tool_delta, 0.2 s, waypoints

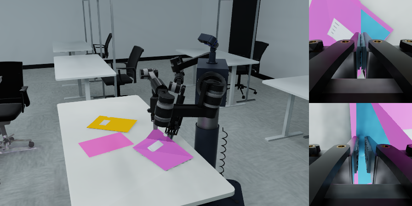R 92 836 1565, -26 95 -19, -75 -32 -58, 8. L 6 731 1560, 0 100 0, 29 0 96, 0. Base. Head 28 54. Camera 860, 0 34 94, 100 0 0

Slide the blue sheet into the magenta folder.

R501501500500500500497 L500500500500500500499 B500500500
